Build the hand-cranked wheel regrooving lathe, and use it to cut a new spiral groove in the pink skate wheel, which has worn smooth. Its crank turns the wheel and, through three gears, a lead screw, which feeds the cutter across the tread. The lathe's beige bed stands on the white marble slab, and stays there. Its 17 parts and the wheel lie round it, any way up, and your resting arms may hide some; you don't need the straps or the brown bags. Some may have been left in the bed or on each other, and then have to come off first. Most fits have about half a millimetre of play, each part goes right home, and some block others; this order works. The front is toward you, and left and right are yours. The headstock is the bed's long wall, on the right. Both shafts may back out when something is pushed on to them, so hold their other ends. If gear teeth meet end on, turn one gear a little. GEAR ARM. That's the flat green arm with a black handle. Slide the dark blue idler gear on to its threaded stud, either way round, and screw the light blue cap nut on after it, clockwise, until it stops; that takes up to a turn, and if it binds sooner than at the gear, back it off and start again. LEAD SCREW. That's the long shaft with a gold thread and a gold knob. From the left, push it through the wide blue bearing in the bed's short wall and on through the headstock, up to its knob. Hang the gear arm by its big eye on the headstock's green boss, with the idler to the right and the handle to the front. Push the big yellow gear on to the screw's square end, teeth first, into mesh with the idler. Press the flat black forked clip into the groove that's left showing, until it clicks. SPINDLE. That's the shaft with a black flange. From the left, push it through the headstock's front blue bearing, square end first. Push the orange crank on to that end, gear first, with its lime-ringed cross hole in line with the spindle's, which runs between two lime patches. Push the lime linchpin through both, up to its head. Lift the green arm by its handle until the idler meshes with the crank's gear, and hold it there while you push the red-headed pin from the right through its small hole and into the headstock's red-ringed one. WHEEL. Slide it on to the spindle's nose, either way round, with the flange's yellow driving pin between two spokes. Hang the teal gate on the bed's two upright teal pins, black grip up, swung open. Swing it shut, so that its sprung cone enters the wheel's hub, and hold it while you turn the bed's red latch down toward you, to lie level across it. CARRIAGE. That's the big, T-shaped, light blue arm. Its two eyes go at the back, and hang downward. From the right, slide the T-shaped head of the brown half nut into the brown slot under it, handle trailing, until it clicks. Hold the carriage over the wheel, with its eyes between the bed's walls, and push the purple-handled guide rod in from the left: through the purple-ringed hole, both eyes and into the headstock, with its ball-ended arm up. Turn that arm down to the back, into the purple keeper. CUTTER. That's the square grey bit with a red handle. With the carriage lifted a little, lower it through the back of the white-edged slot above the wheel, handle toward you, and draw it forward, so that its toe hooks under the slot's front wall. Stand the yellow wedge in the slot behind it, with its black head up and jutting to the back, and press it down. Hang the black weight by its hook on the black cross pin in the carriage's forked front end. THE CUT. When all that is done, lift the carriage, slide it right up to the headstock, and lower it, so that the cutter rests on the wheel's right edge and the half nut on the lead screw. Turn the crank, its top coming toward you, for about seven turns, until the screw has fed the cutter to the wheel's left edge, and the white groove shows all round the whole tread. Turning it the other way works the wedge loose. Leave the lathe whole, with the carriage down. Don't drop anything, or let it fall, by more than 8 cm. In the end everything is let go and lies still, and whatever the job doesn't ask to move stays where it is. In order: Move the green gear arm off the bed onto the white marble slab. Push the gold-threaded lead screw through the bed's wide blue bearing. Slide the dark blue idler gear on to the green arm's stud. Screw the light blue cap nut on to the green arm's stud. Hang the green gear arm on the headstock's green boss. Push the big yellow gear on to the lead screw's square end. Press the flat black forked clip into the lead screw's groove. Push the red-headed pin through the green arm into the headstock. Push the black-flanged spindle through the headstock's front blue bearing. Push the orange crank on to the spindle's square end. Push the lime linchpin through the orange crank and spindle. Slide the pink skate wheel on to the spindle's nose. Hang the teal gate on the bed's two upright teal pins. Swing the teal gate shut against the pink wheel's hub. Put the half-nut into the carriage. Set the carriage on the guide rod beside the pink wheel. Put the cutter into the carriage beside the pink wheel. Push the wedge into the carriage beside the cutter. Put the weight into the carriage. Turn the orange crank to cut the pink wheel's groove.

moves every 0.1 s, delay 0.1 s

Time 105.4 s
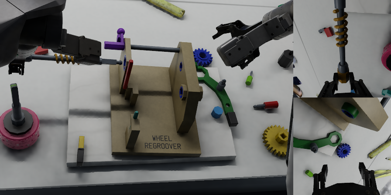C555 R578667403472591530431459559068e647596322 L469662377479585548506550414024e436582286

R492516522507465477500
R493523519506466478500
R493526517507466478500
R495525512506473482500
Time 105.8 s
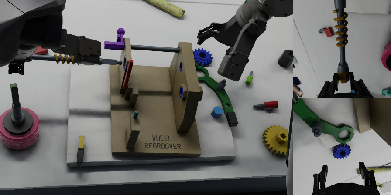C555 R576676411488595529402484511068e630594330 L469662377479585548506550414024e436582286

R495522508505479486500
R498511505503489493500
R498503500500497499500
hold
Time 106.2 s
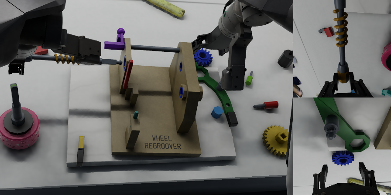C555 R574683414496595532401500486068e621595332 L469662377479585548506550414024e436582286

hold
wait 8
R499508503
R498517506501500500500
R499522504
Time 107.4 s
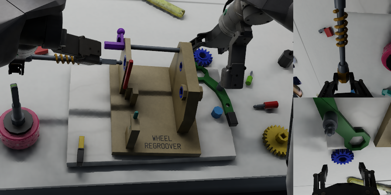C555 R574684416494594533401499486068e620595332 L469662377479585548506550414024e436582286

R500520502
R501512501500500499460
R501506499500500499460
R501503499500500499460
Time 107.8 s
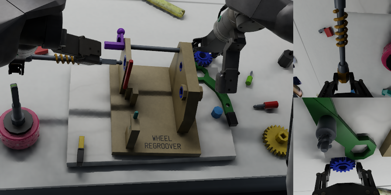C555 R573689417495594534401499486054e616598332 L469662377479585548506550414024e436582286

R501502498500499499460
R501502498499499499460
R501502498499500499460
R501502499
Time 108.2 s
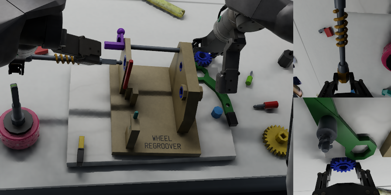C555 R573689417495594533401500486052e616598332 L469662377479585548506550414024e436582286

R501502499
R501502499
R501502499
R501502499
R501502499
R501502499
R501502499
R501502499
R502488493
R503475488
R506459477501499501490
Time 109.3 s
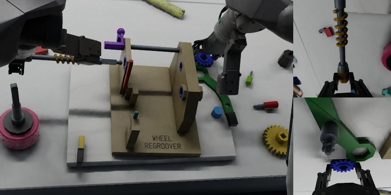C555 R575687415497594533401501486052e620596332 L469662377479585548506550414024e436582286

R507454463
R510461456
R509469455
R508488463501498502490
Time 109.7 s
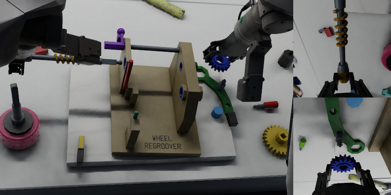C555 R579673399496594533401501486052e638590328 L469662377479585548506550414024e436582286

R506502473
R503505486
R501503494
hold
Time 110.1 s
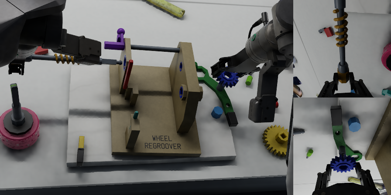C555 R581673390494594533401499485052e646589323 L469662377479585548506550414024e436582286

hold
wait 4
R500505501499501499490
R500512501498501499490
R499513500
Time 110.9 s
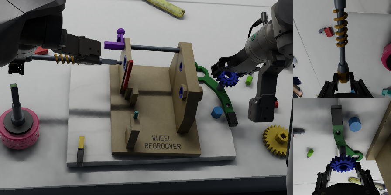C555 R581674390495594533401500485052e646589324 L469662377479585548506550414024e436582286

R501511499
R500508499
R500507500
R499507500
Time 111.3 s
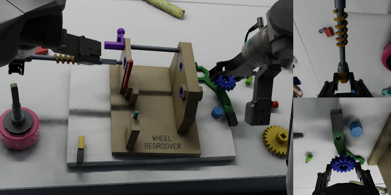C555 R581677390495595532401500485052e645590324 L469662377479585548506550414024e436582286

R500508500
R499506499
R500503499
hold
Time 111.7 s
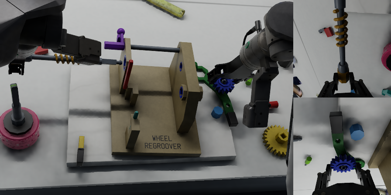C555 R581679390495595532401500485052e644591324 L469662377479585548506550414024e436582286

hold
R500504500
R500507500499501500490
R500508500
R500507500
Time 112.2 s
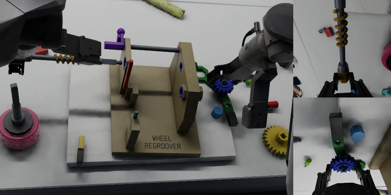C555 R581681391495595532401500486052e644592324 L469662377479585548506550414024e436582286

R500504500
hold
hold
hold
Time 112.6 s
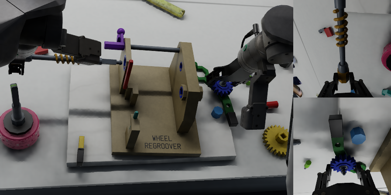C555 R581682391495595531401500486052e644592325 L469662377479585548506550414024e436582286

R500500500500500500516
R500499500500500500516
R500499500500500500514
hold
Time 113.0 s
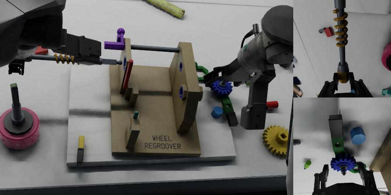C555 R581682391495595531401500486065e644592325 L469662377479585548506550414024e436582286

R500492498
R500485496
R500481496
R500481496
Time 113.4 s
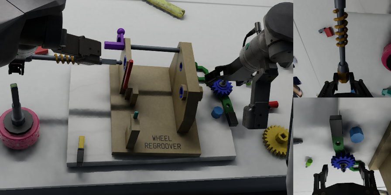C555 R581679389496595531401500487067e645591324 L469662377479585548506550414024e436582286

R502480494499492498500
R503479493497484496500
R503478491496473495468
R502478489496465493468
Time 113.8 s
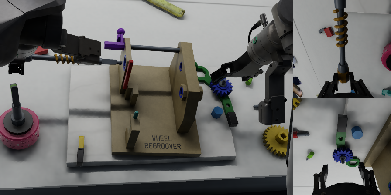C555 R582672386494596527405503469062e647587323 L469662377479585548506550414024e436582286

R500482489497466494478
R496487489497468495495
R496493489497471496500
R496497488496474496500e495480503
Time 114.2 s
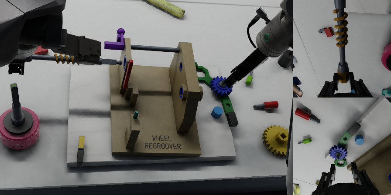C555 R582666381492598519431508428035e647583323 L469662377479585548506550414024e436582286

R498500487496473495500e490467505
R500500488497471494500
R501506487497466493500
R498511487496462492500
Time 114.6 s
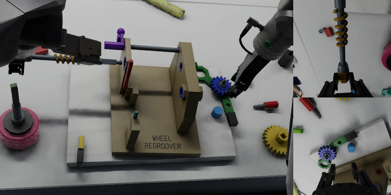C555 R580667376492599509467506406035e643574325 L469662377479585548506550414024e436582286

R498519489496461492500e469479510
R497524493497462493500
R498524496498470495500
R497521498498477496500
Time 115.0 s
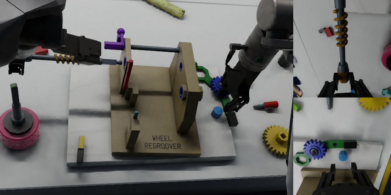C555 R578675372498600502521502402035e633567328 L469662377479585548506550414024e436582286

R499513499499488498500
R500505499499497499500
Re496497500
hold
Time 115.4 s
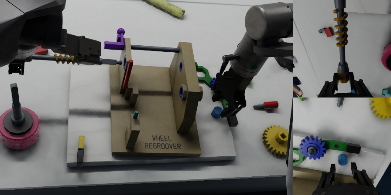C555 R577680371500600499536500407035e629567330 L469662377479585548506550414024e436582286

R501499502
R500499502
hold
hold
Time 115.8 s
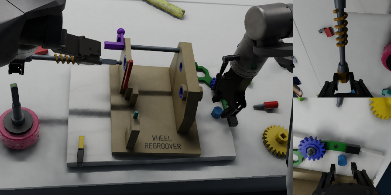C555 R578680371500600499536499407035e628567330 L469662377479585548506550414024e436582286

hold
R500512501
R501525502500499500500
R502521498500499500465
R502509497500499500465
R500501498499500500477
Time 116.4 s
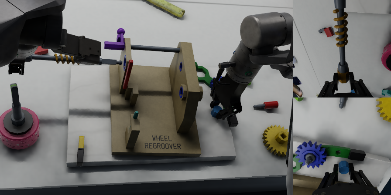C555 R578685372500600501536501407022e627570331 L469662377479585548506550414024e436582286

R500501498499500499480e496497500
R500501498500500499480
R501501499500499500480
hold
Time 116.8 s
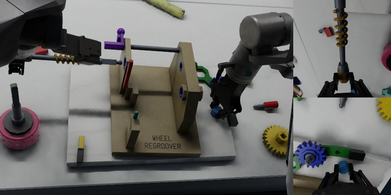C555 R577685372500600501537500407021e626570331 L469662377479585548506550414024e436582286

hold
hold
hold
R502484503
R503466507
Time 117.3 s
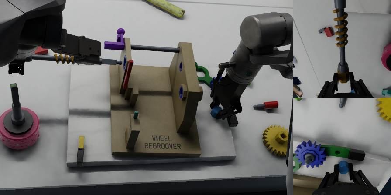C555 R578685372500600500537500407021e626569331 L469662377479585548506550414024e436582286

R503458527
R505461543
R506483544
R505502537
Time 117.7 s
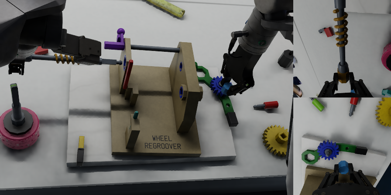C555 R580672382500600499537499407021e625565330 L469662377479585548506550414024e436582286

R502509517
R501504506
hold
hold
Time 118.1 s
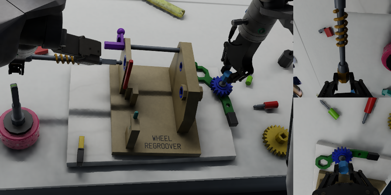C555 R582673389500600500537500407021e622568332 L469662377479585548506550414024e436582286

hold
R500503501
R500508501
R500511500
R500511500
R500506500
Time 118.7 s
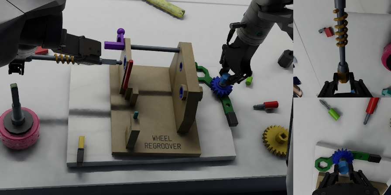C555 R581676389500600500537500407021e622569332 L469662377479585548506550414024e436582286

R500502500
hold
hold
R501501500501512500490
R502501499500523499490
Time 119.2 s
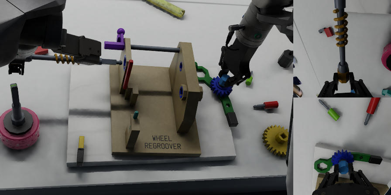C555 R582677389500600500534500406021e622570332 L469662377479585548506550414024e436582286

R502501497499530499490
R501501498500533500490
R501501498500533500490
R501501497499533500490
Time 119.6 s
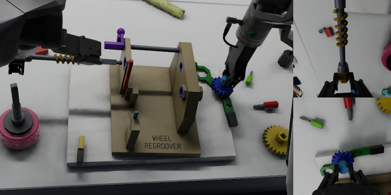C555 R583677388502600500491500400021e623572332 L469662377479585548506550414024e436582286

R500501498499534500490
R499501498500534500490
R498501499500531500490
R497501500500527501490
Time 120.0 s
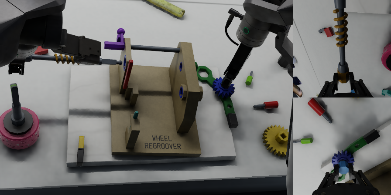C555 R583678388503600500445501417021e625578332 L469662377479585548506550414024e436582286

R497501501501524502490
R500500501501522500490
R502500500500522499490e495493501
R502500500500523499490
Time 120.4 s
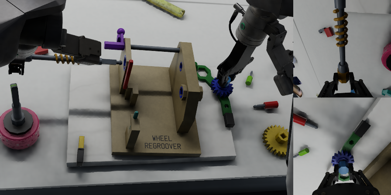C555 R582678388501600499419500442021e626580332 L469662377479585548506550414024e436582286

R503501500500526498490
R503501499500529499490
R502501499500531499490
R502501499500532499490
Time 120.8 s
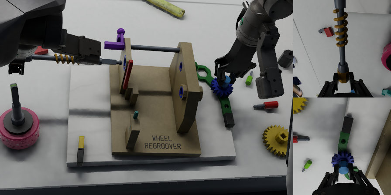C555 R582678388500600499402500479021e624577333 L469662377479585548506550414024e436582286

R502501500500533499490
R501501501500533499490
R501501501501533499490
R501501501501533499490
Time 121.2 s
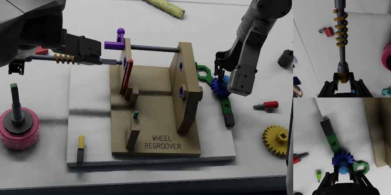C555 R582678388501600499404501527021e624576333 L469662377479585548506550414024e436582286

R500501499500533500490
R500501499500533500490
R500501499500534500490
R500501499500534500490
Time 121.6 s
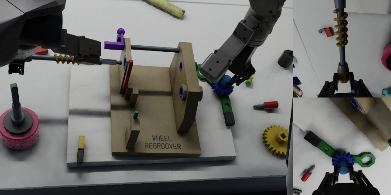C555 R582678389501600499428501570021e625577332 L469662377479585548506550414024e436582286

R500501499500533500490
R500501498500533500490
R500501498500533501490
R500501498500533501490
